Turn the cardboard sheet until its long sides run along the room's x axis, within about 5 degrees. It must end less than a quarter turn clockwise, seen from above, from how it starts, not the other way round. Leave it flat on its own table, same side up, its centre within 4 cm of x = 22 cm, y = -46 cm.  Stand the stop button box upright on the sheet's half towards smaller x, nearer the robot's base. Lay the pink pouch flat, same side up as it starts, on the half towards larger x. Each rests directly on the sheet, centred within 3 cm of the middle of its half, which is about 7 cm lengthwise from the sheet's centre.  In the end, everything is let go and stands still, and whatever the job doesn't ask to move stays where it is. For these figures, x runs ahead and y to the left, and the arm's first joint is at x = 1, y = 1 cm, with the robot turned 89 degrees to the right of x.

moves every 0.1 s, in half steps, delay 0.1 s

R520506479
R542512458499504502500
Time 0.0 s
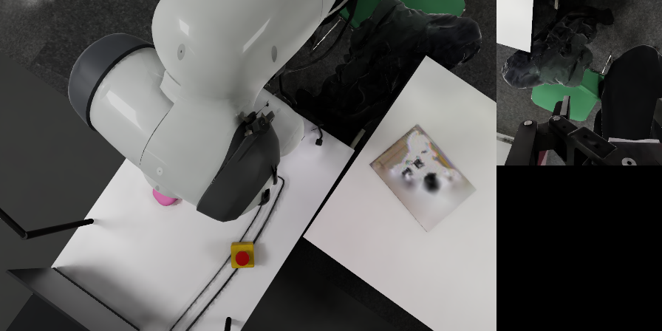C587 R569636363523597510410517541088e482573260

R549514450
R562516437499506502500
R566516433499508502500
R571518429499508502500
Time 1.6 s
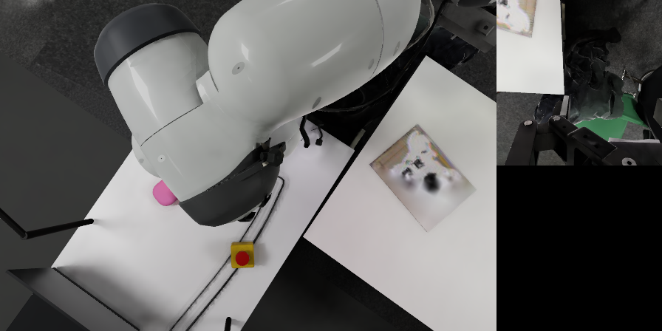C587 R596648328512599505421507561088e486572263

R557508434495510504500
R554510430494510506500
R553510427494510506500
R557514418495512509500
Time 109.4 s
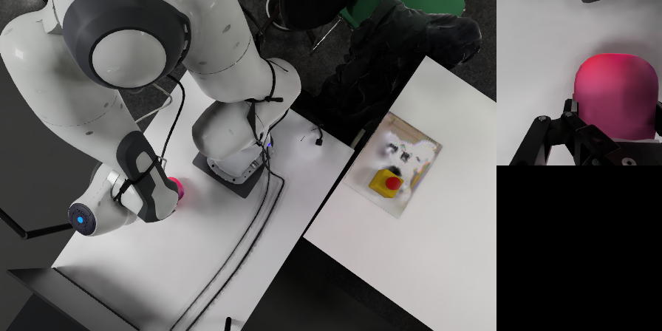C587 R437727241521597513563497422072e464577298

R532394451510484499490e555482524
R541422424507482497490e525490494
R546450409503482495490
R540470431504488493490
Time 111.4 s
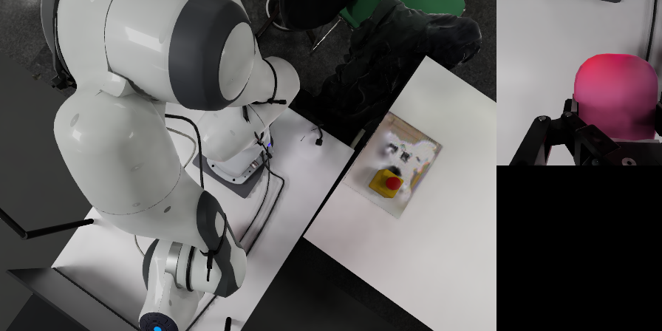C587 R477711206512597522591498459072e475571282

R589498488507482500490
R592498490507480500490
R605496493507478500490
R589498496507482500490
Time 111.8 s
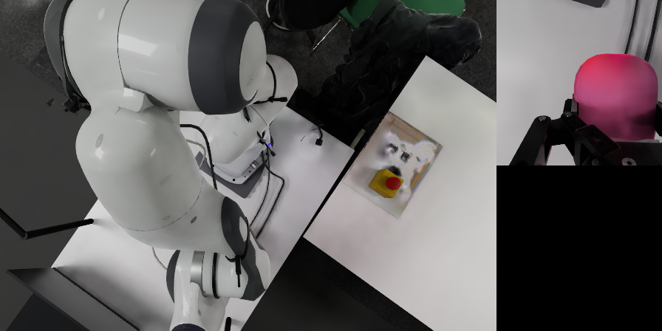C587 R489711203509597523595498469072e478571279

R592500502508480502490
R596500507508480502490
R607498509508476502490
R592500511508482502490
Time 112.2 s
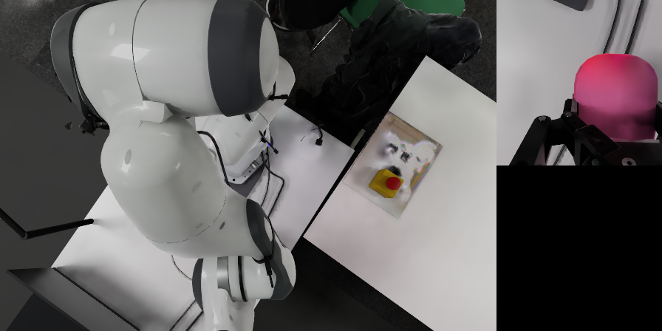C587 R501710202506597524598499480072e480570277

R592500518508480502490
R594500522508480502490
R604500525507476500490
R589502526507482500490
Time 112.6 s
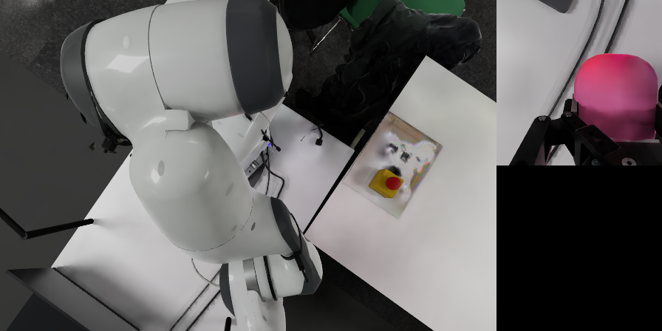C587 R512709203503597524600499491072e483570275

R590502533509480501490
R591502539508480502490
R602502543508476502490
R586502540508480502490
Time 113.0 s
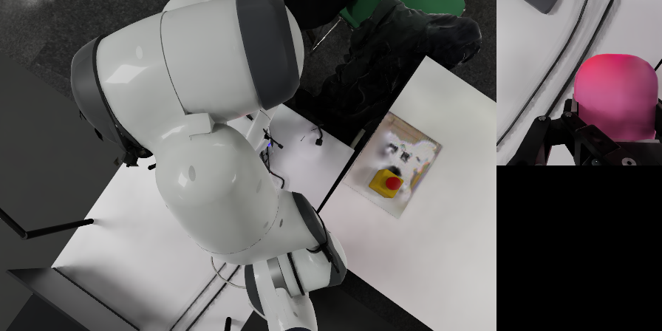C587 R524709206500597524600499502072e486570274

R586504547508480502490
R586504552508480502490
R595502560508476502490
R579504555508480502490
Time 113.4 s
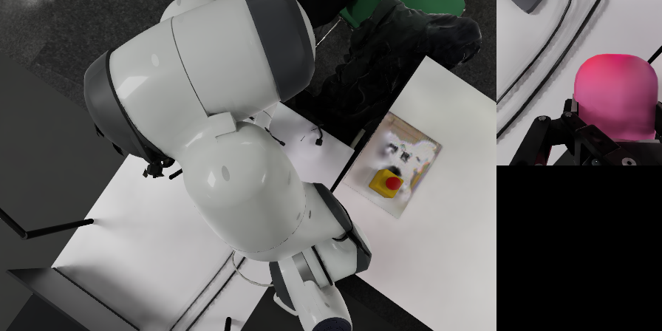C587 R535708210497597524599499514072e489569273

R580504560508480502490
R581506563508480502490
R589506570508478502490
R575506562508482502490
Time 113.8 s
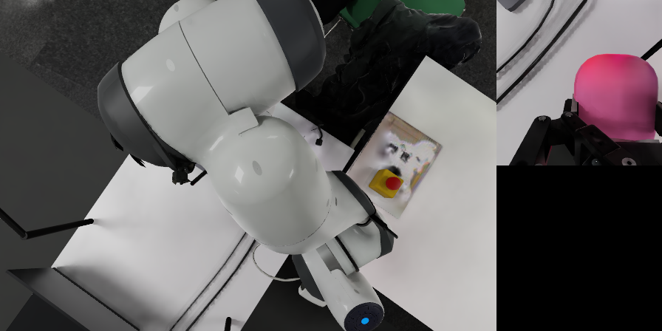C587 R546708216495597523597499525072e492569273

R576508564509480505490
R577508566507480504490
R586506571507476504490
R572506558507480504490
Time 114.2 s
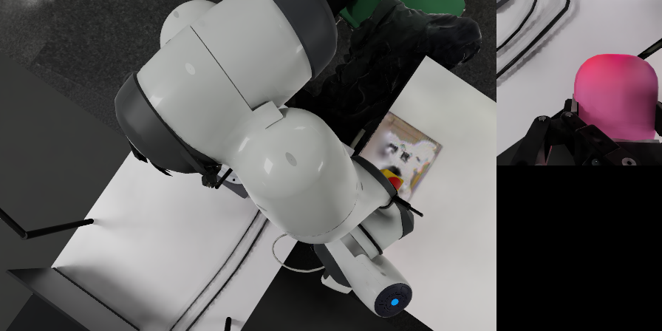C587 R556708224492597523594499535072e496569273

R574506559507480504490
R578506561506478506490
R585506568507476504490
R573506561507478504490
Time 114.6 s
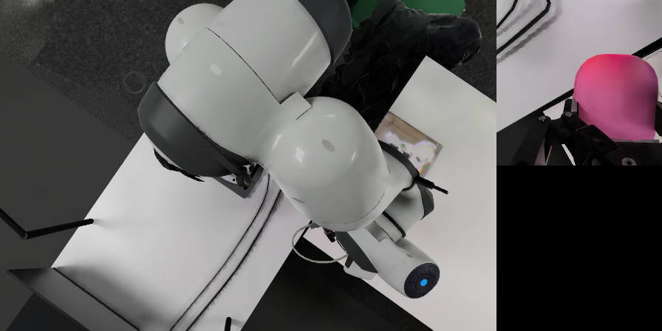C587 R565708230490597522590499544072e500569273

R573508561506478506490
R574508563506476506490
R583508571507474504490
R569508563507478504490
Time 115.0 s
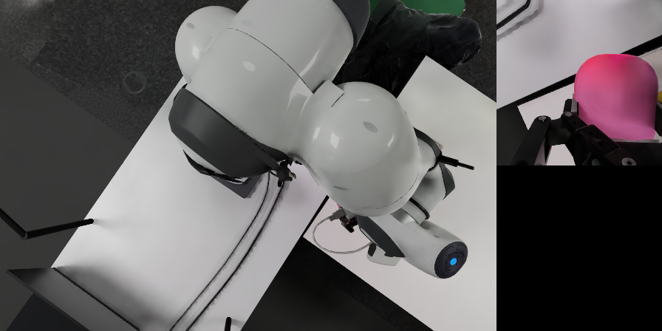C587 R575707237487597520585500553072e506569274

R570510566508478507490
R573510568508476507490
R581508575508474507490
R567508566508478507490
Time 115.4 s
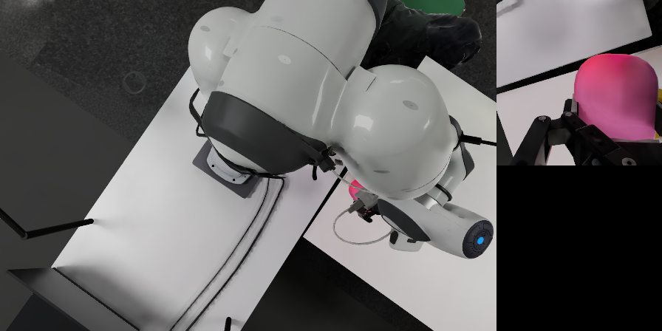C587 R585707244486597518579500562072e512569276

R570510570508480507490
R570510573509478508490
R578510580509476508490
R565510570509480508490
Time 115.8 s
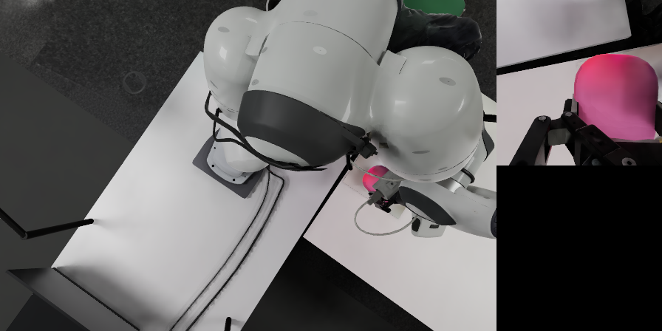C587 R595707250484597517573500569072e519571278

R568512574509480508490
R570514577509480508490
R579512583509478508490
R565512574508482510490
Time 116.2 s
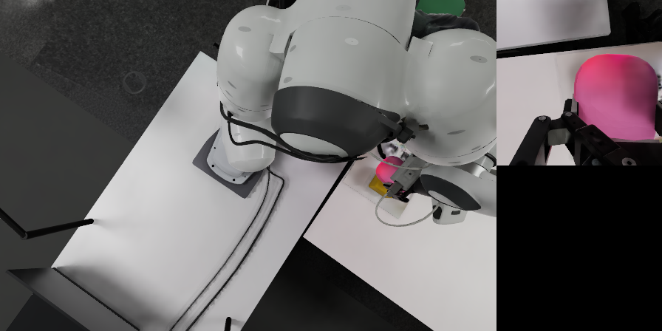C587 R604707257483597515567500575072e526572280

R567514578508482510490
R569514579508482510490
R576514586508480507490
R563514578508484507490e566532538
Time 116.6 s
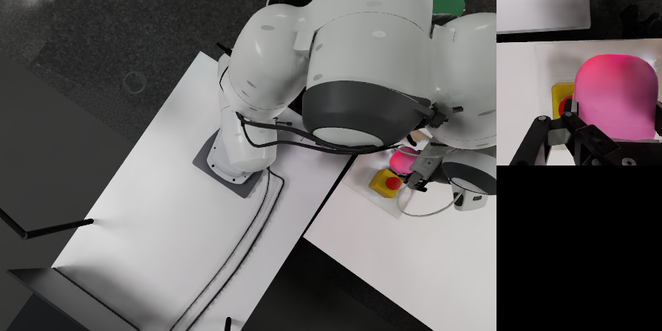C587 R614707264481597513561501579072e532575283

R563526581509488508490e571538541
R565536582508492510490
R573542584508494510490
R558540570506496509490
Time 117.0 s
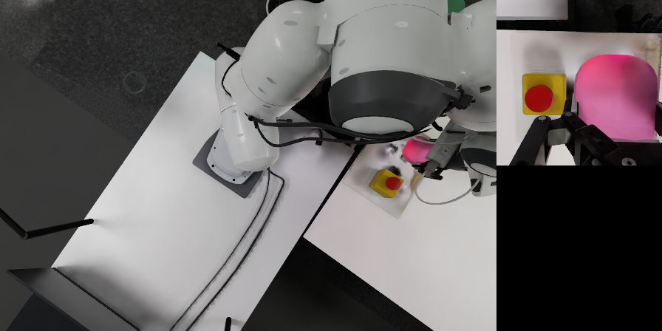C587 R624708271481597513558500581072e539578287

R544562562506496509490
R530582555506498509490
R525600555506498509490
R522588548508496507490
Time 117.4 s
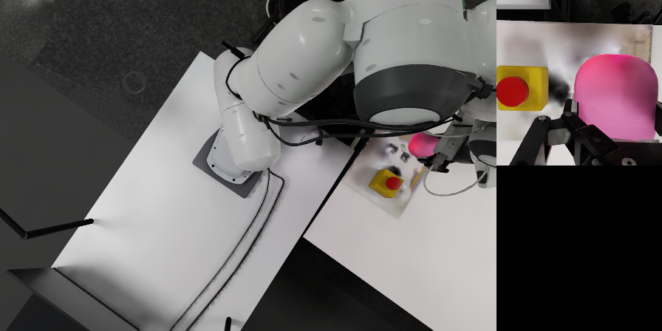C587 R629715275479597513558501581072e547583289

R518592544507496504490
R514588539507496504490
R510584537508496502490
R507578535508498502490
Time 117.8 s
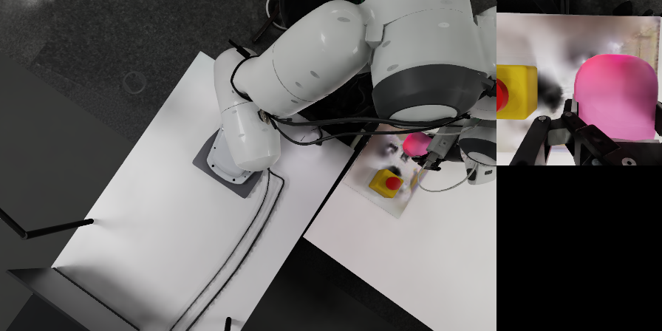C587 R630725276478597513558502582072e553588291

R508570533508498502490
R508560533508498502490
R507552535508498502490
R507546535508498502490
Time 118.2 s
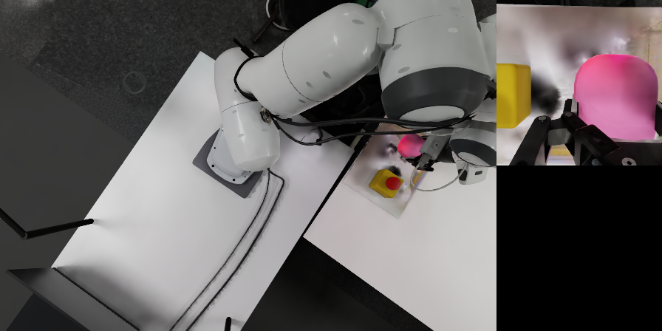C587 R630733276478597513558503582072e557592292

R504542535509496501490
R504542535509496501490
R504542535509498501490
R503540534508498502490
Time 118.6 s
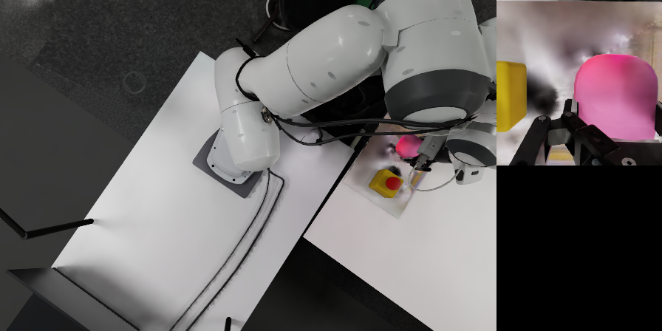C587 R630736276478597513557502582072e559594292

R503536534508498502490
R503530534508498502490
R504526535508498502490
R504522535509498501490
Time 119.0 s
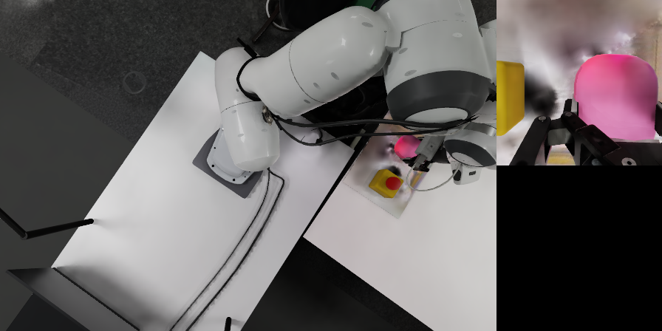C587 R630738276478597512557503582072e560595292

R503522534509498501490
R502522536509498501490
R501520529506498501490
R500516519
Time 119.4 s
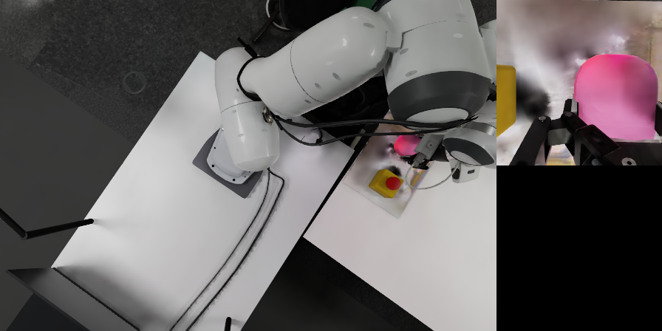C587 R631739279478596515557500582072e561596292

R502508508
hold
hold
R498494499
